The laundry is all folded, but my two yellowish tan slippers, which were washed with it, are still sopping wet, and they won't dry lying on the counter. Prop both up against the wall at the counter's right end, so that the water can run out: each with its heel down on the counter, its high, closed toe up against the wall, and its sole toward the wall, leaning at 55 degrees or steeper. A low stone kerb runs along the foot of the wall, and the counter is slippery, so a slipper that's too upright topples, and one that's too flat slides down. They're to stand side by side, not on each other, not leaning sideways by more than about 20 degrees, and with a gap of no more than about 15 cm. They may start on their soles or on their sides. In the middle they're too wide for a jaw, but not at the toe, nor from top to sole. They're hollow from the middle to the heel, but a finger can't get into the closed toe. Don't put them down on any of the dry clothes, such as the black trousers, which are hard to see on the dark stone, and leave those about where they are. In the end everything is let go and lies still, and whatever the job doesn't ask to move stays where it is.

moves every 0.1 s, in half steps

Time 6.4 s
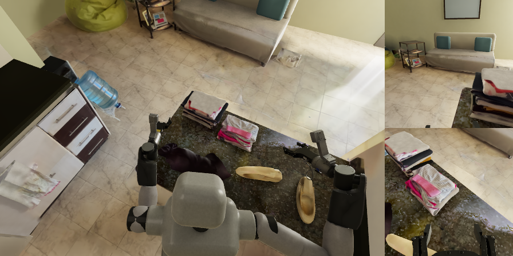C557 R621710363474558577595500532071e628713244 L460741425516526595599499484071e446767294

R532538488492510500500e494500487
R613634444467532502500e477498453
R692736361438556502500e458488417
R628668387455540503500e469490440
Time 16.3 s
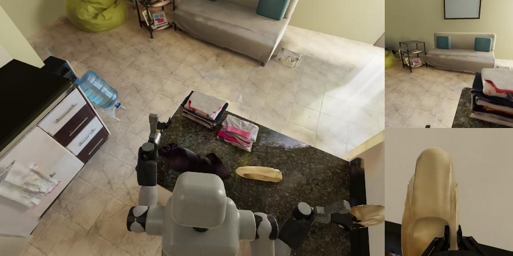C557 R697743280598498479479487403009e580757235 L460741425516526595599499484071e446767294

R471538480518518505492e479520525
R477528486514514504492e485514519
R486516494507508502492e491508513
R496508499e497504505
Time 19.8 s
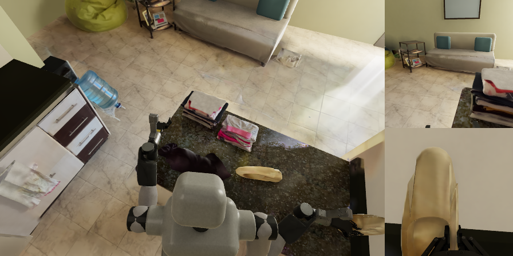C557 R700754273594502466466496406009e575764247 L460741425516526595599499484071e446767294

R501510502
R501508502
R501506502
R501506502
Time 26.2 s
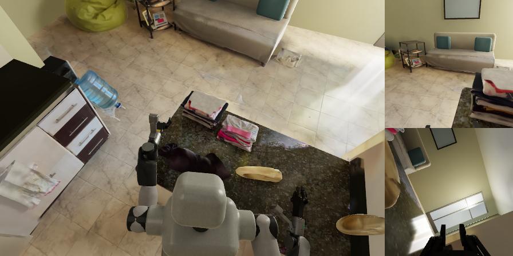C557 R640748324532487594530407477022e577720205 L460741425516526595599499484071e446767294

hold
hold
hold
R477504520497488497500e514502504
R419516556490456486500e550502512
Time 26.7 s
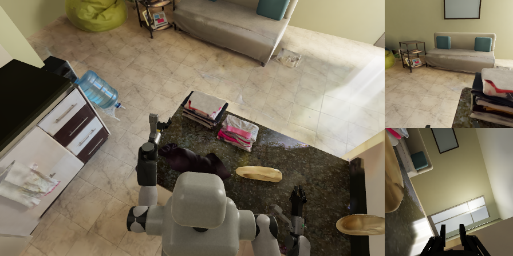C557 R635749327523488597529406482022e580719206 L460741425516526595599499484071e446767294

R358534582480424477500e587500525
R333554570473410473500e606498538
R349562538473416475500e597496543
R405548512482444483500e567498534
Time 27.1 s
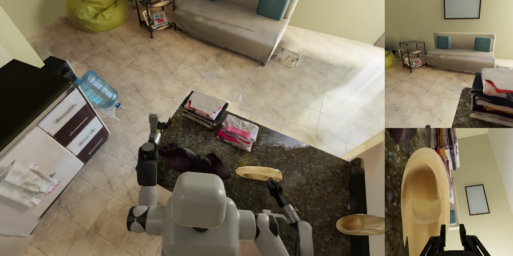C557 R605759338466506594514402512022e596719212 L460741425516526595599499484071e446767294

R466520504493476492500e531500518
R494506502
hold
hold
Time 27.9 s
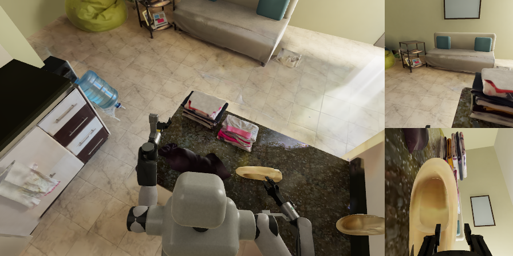C557 R602761339461509591511402515039e600719214 L460741425516526595599499484071e446767294

R495498510
R495498510e494518502
R495498510e492520502
R497494511
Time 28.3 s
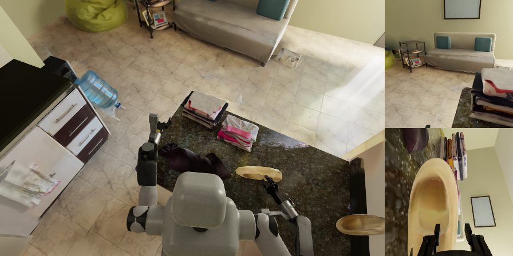C557 R601761341460510591511402515040e599721214 L460741425516526595599499484071e446767294

R495496512
R495500510
R493498511
R495498510
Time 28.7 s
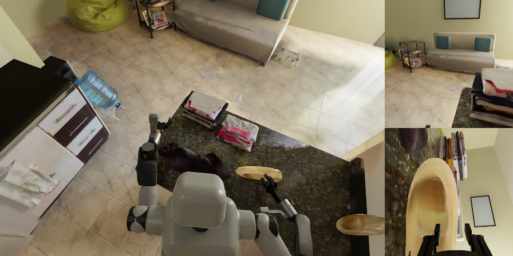C557 R601761343461509591511402515040e600722215 L460741425516526595599499484071e446767294

R495498510
R495500510
R493498511
R495498510
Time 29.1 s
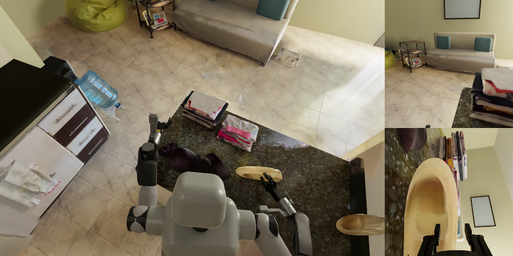C557 R600761344461509591511402515040e601723216 L460741425516526595599499484071e446767294

R495498510e497512503
R497500509e497512503
R497496509
R495498510
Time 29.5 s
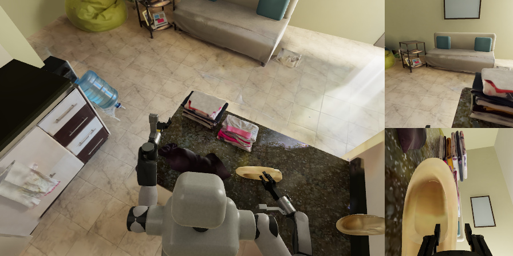C557 R600761346461509591511402515040e601724217 L460741425516526595599499484071e446767294

R495498510
R495498510
R495498510
R493498511
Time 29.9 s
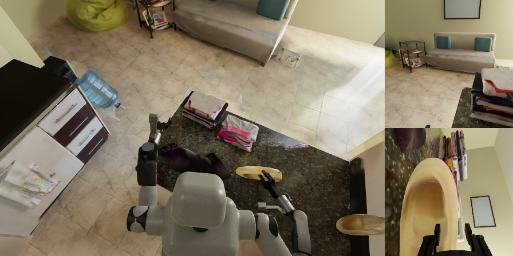C557 R599761348461509591511402515040e601725218 L460741425516526595599499484071e446767294

R493498511
R495498510
R495498510
R495500510
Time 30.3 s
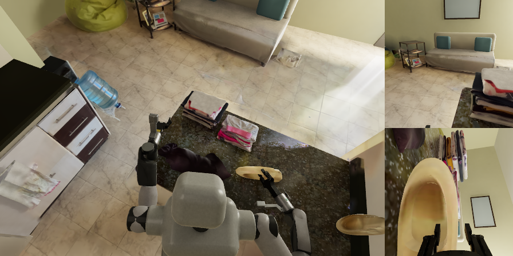C557 R598761349461509591511402515040e602726218 L460741425516526595599499484071e446767294

R495500510
R495498510
R496498508
R495498506501500502461
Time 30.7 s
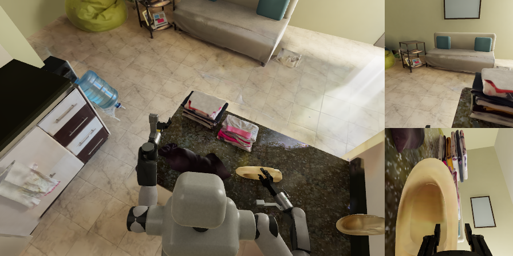C557 R598762351461509591511402515040e603726219 L460741425516526595599499484071e446767294

R497498503501500502461
R498500501500500500474
R500500500500500500493
hold
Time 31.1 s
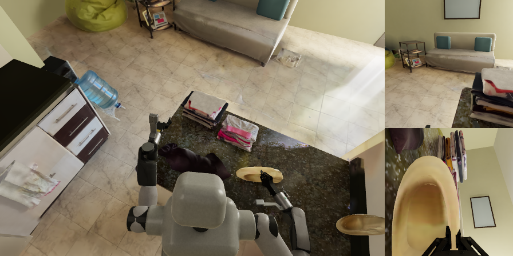C557 R597761351460509591511402514005e603726219 L460741425516526595599499484071e446767294

hold
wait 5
R505452509
R508406519
R500428513
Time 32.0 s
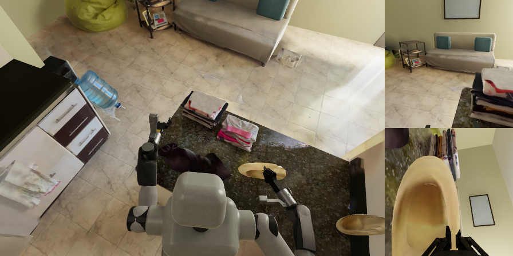C557 R598751353461508592512402514005e605723219 L460741425516526595599499484071e446767294

R496480501
hold
hold
hold
R505502503e501502502
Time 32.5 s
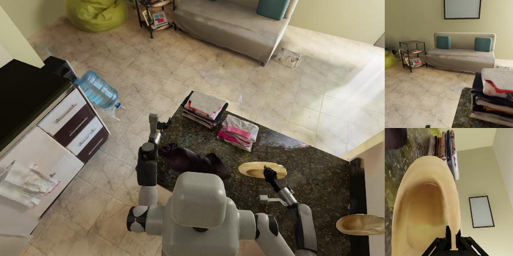C557 R598750353460509591512402514005e605722219 L460741425516526595599499484071e446767294

R518506511499502496496e502512508
R538510522498506492496e507522517
R561508534499508490496e510534526
R581508544498510488496e516542537
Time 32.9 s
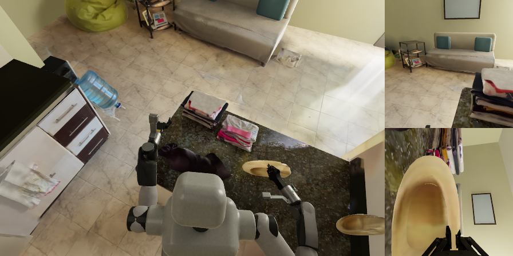C557 R605752357464513592507402517005e606726222 L460741425516526595599499484071e446767294

R600504553500514487496e519548548
R614496559500516485496e520552559
R630490562498518486496e523552568
R643476563499522490496e524548578
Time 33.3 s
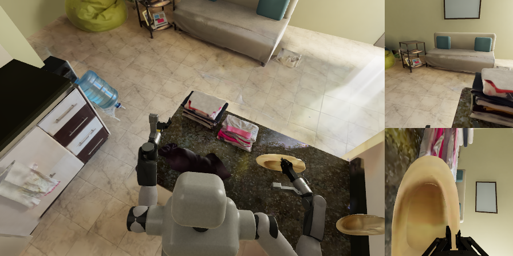C557 R627755367475520595499402520005e610735232 L460741425516526595599499484071e446767294

R652466560500524492496e527542586
R655456555501526496496e526536592
R657446548502526499496e528526596
R652438539501526504496e528514598
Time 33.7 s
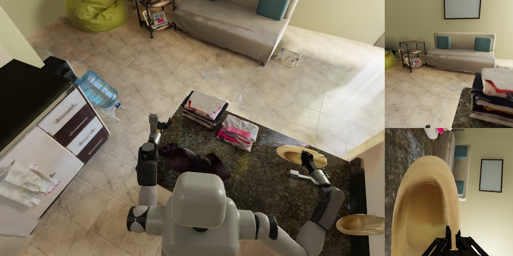C557 R662749378495524597501403524005e616742252 L460741425516526595599499484071e446767294

R647434528502526508496e528504598
R635432517504524511496e525494595
R620436509505522515496e523486589
R604438504506518519496e523476581
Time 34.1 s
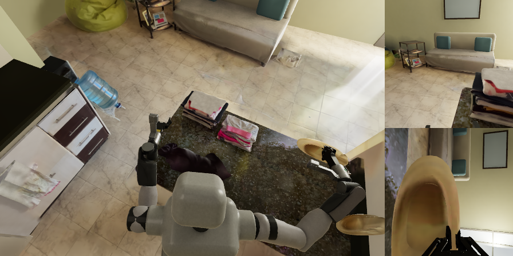C557 R686740380507525596511404525005e620742268 L460741425516526595599499484071e446767294

R587444498506514521496e522470573
R572448497506510521496e520466565
R557454495508508520496e517466555
R542458495508506519496e514468544
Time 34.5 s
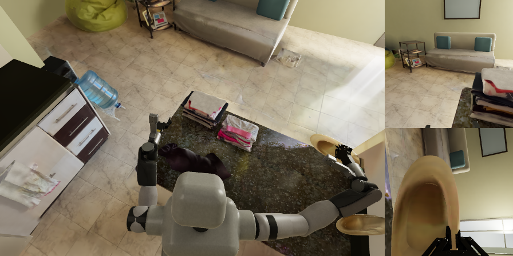C557 R701732379511525596529407521005e625735282 L460741425516526595599499484071e446767294

R530466495507502517496e511470536
R522472495507500515496e511472528
R514478498505500511496e508480519
R508484500504500505496e503490510
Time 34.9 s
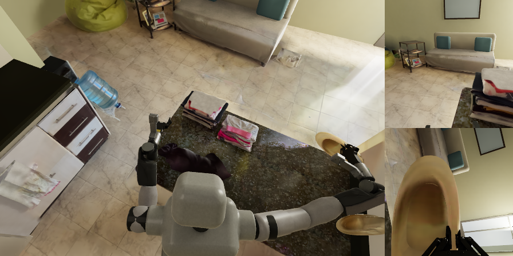C557 R705729378509524597537409519005e626730287 L460741425516526595599499484071e446767294

R504490501e501496504
R502494499
hold
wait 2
R503498497497502499496e501500496
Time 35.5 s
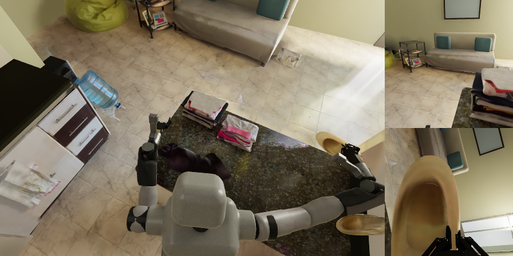C557 R705728378509523597538409518005e627729286 L460741425516526595599499484071e446767294

R512500486486504496496e509488481
R521504475468508491496e522470462
R529506464452510486496e530450449
R527514458437512480496e533430444
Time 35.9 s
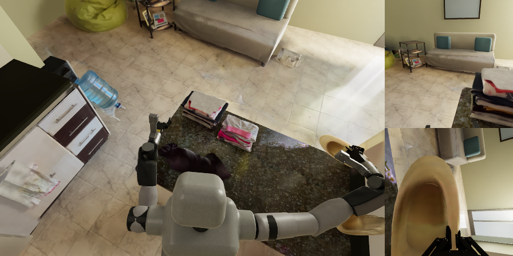C557 R710728373517545588535414537005e631722280 L460741425516526595599499484071e446767294

R522528456426514477496e531412444
R513542454419516475496e526394456
R506558446414518472496e517382474
R501570435409518470496e508378498
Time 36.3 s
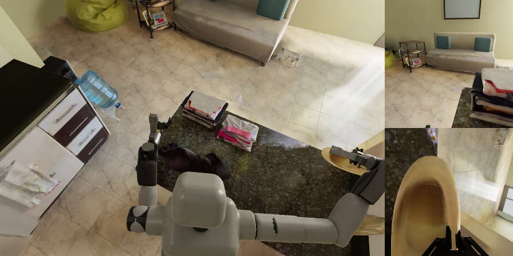C557 R713734364534576556531435569005e636704272 L460741425516526595599499484071e446767294

R500580420409520470496e499380523
R503574407415520468496e488388541
R509554393420520466496e481404554
R508534397429518467496e476424564
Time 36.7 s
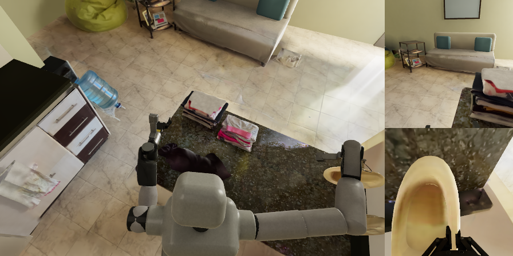C557 R713748344558581495536480591005e633681280 L460741425516526595599499484071e446767294

R508520410442516470496e475444562
R507508429457512476496e480462550
R505502455472506485496e487480531
R504500480487502493496e493492513
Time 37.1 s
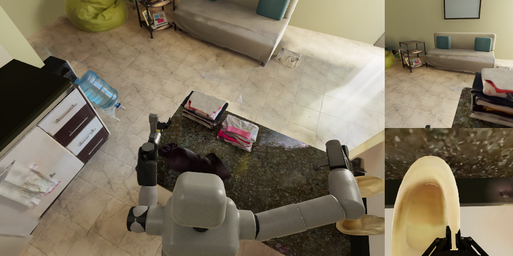C557 R714749333568568471541498591005e630673289 L460741425516526595599499484071e446767294

R502500493
hold
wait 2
R503502495
R507502496
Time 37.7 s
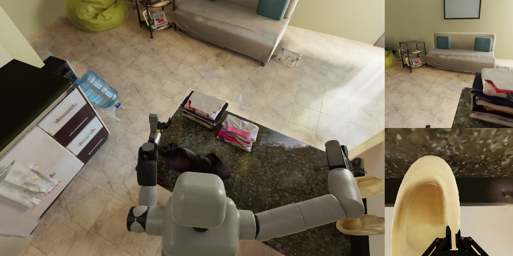C557 R714749332568567470542499591005e630673289 L460741425516526595599499484071e446767294

R509504495
R509504495500498500496
R509504495
R510502497
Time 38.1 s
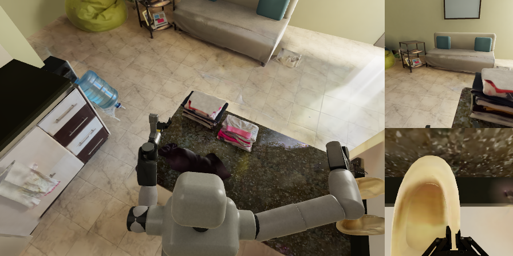C557 R716750331568567470541499591005e630674289 L460741425516526595599499484071e446767294

R511502496
R511504496
R509504495498498501496
R509504495
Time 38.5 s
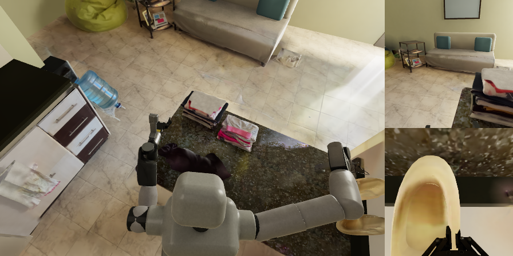C557 R717751330568567470540500592005e630675289 L460741425516526595599499484071e446767294

R511504496
R511504495
R509504495
R509504495
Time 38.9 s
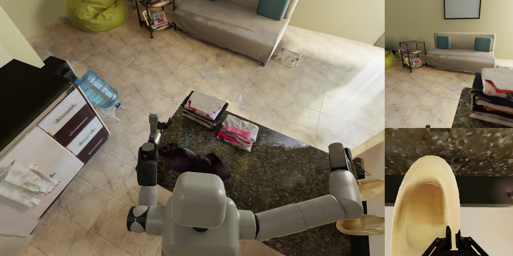C557 R719751330568567470540500592005e630675289 L460741425516526595599499484071e446767294

R511504495
R511504496499500503496
R511504496
R511502496e506512492
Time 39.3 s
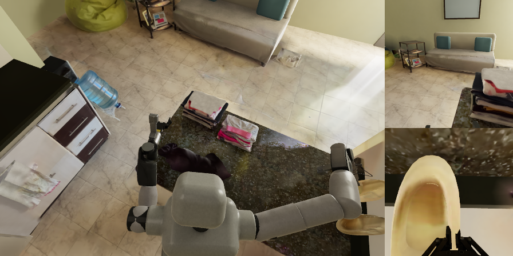C557 R721752329567567470540501592005e631676290 L460741425516526595599499484071e446767294

R508502498e505512490
R503510495
R501510497
R502510499
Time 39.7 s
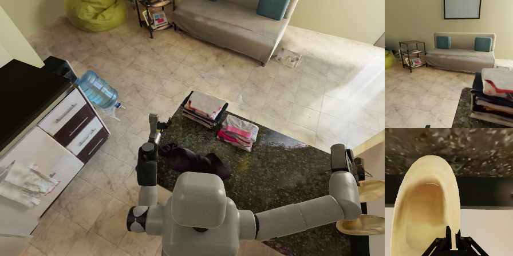C557 R721753329567567470540501592005e631678289 L460741425516526595599499484071e446767294

R502508499
R502510499
R502512499
R502510499
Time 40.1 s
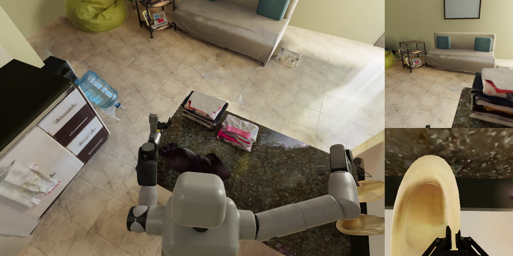C557 R722754329568567470540501592005e631679290 L460741425516526595599499484071e446767294

R499508498
R500500500
hold
hold
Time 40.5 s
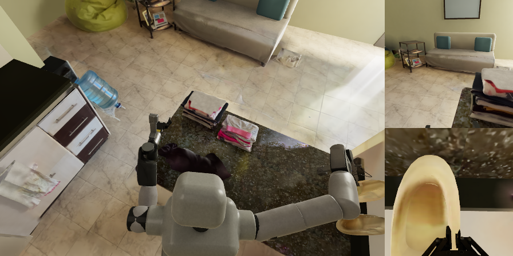C557 R722754329568567470540501592005e631679290 L460741425516526595599499484071e446767294

hold
hold
R500502500500500500516
R500502500499500498516
R500500500499500498513
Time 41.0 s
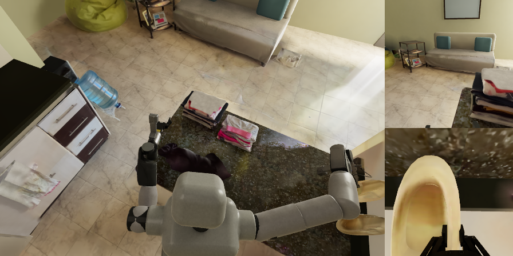C557 R722754329568567470540501592017e631679290 L460741425516526595599499484071e446767294

hold
hold
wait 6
R471470513500500500505
R439440527500500500505
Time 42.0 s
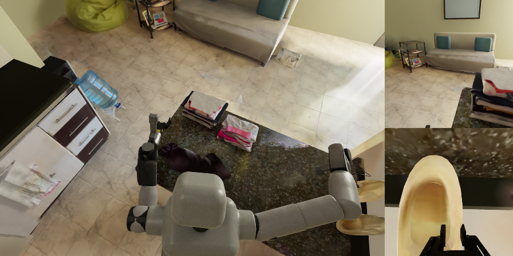C557 R718751329568566468541502591023e631677289 L460741425516526595599499484071e446767294

R423420543503498501540
R421418541503498501540
R453450525502498499534
R486482510502498499516
